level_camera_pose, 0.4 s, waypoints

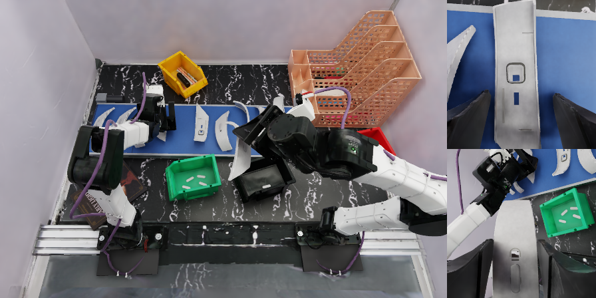R 59 585 363, -46 49 75, 66 75 -9, 45. L -225 898 613, -6 66 75, 100 0 7, 68. Camera 946, 1 87 49, 100 -1 0
R515646341454549575566575491045 L444725403494566575600500507068

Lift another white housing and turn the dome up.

R508650346457550575569572492000 L444725403494566575600500508005
